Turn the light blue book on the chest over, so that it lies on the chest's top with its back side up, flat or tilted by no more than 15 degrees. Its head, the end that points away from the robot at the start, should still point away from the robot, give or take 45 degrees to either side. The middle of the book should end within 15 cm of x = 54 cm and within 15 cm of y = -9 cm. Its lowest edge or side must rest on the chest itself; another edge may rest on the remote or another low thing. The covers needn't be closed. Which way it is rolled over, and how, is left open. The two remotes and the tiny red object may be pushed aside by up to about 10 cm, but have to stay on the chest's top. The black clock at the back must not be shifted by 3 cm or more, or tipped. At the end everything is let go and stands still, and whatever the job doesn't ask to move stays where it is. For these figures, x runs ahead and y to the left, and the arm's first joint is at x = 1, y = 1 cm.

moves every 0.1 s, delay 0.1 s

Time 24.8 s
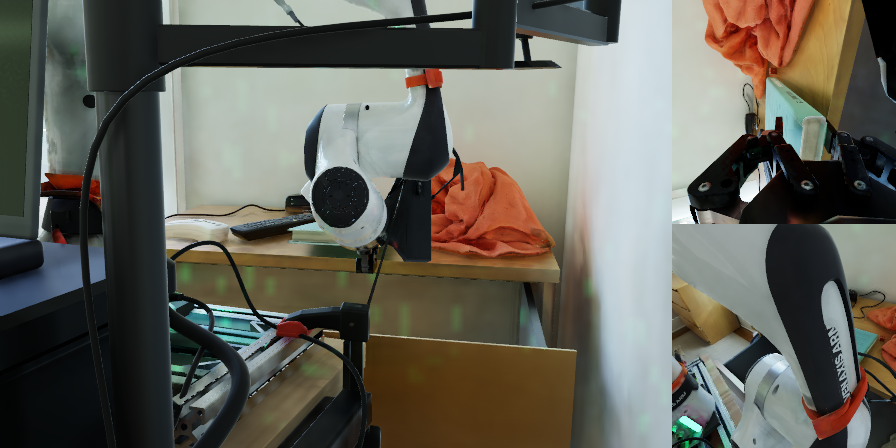C511 R517563534516533593498595467042e484423470

R484525501499500505500
R485525501498500505500
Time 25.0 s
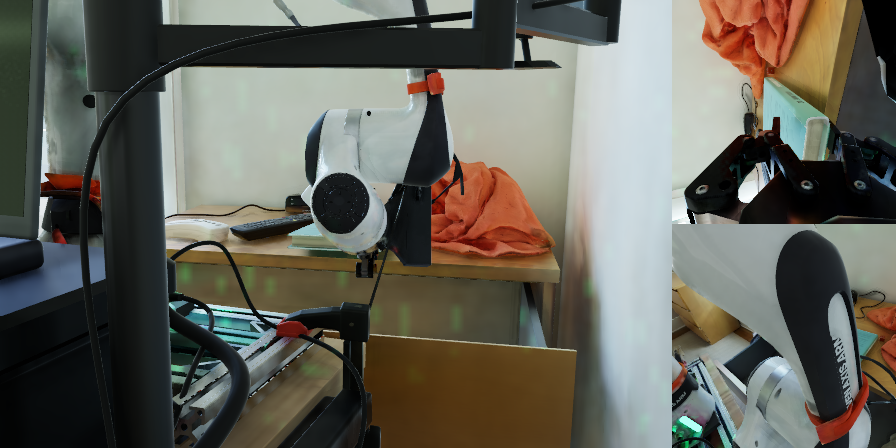C511 R516564535516532593498595467046e486424470

R485522501499500504500
R485518501499499504500
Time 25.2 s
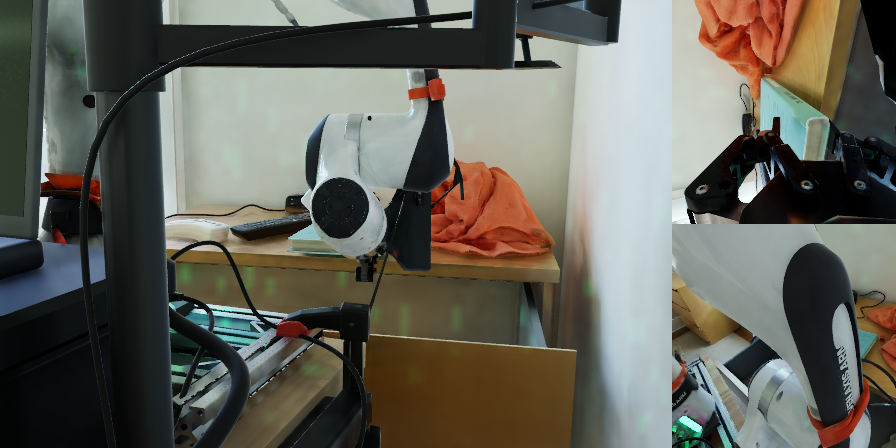C511 R517566535517533593498594467046e487425471

R484516501499499504500
R483514501499499504500
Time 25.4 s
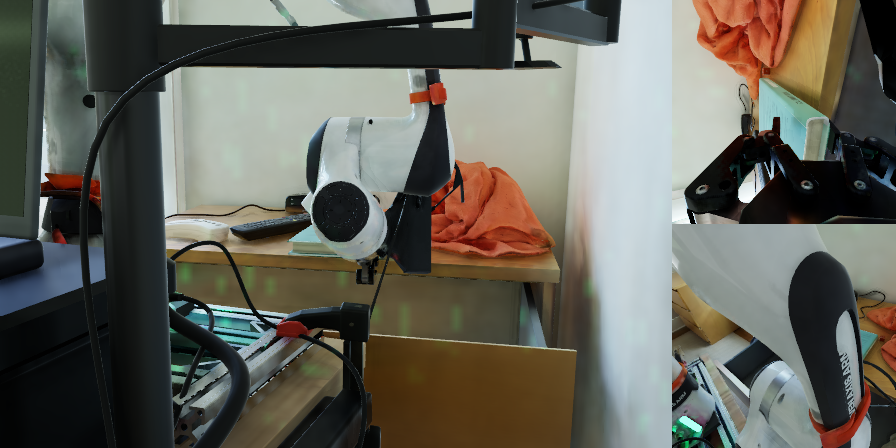C511 R517566535517532593498595467046e488426471

R483513500499499505500
R483513500499500505500
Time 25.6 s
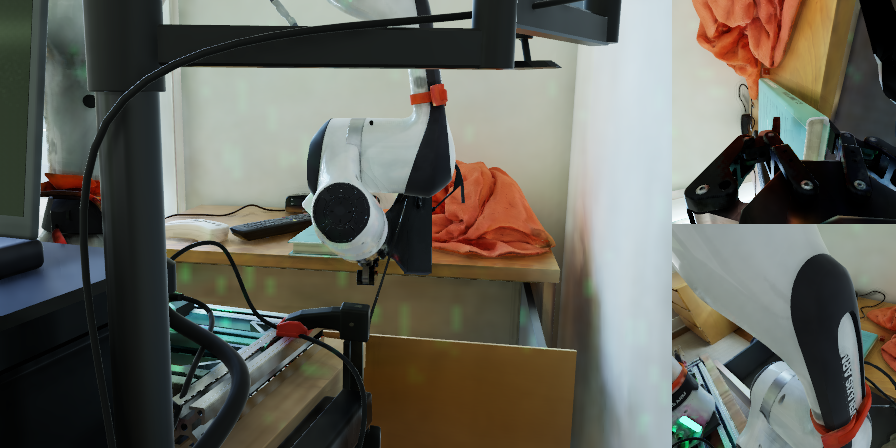C511 R517566535517532593498595467046e488426471

R484512500499500504500
R486508501499499503500
